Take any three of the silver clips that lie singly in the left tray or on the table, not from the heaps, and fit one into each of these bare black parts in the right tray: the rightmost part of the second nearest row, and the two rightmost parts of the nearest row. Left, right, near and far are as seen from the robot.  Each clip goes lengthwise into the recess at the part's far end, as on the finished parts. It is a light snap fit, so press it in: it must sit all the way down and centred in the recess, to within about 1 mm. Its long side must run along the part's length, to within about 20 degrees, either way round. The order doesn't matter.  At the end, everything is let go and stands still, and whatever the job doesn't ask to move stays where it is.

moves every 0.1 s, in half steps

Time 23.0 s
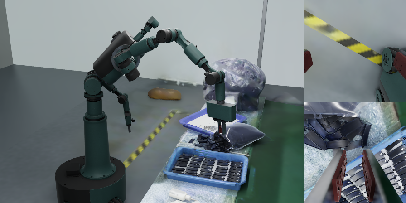C520 R588686655510599491570487429015e526571682 L452802913511599502514500401086e389683909

R572520747495402509500e556498630
R541532753497402510500e546506629
R510542745501408510500e535512623
R482546725503416510500e524516614
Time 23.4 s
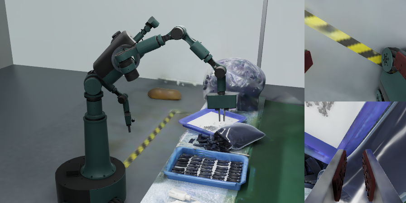C520 R594693708507600496600493494015e535572708 L452802913511599502514500401086e389683909

R461546695503426510500e516518597
R455540660503442510500e508518578
R459530614501458508500e505514557
R473516565501474504500e500506534
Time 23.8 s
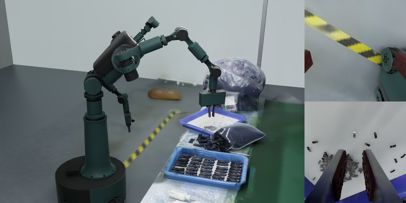C520 R586701739501600500594499533015e537575724 L452802913510599502515500401086e388683909

R489506525502490500500e498502512
R498502504
hold
hold
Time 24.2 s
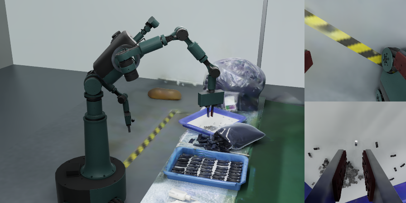C520 R585702740501600500594499535015e537575725 L452802913510599502515500401086e388683909

hold
R500512500
R502524502500502500500
R501528504
R499528504
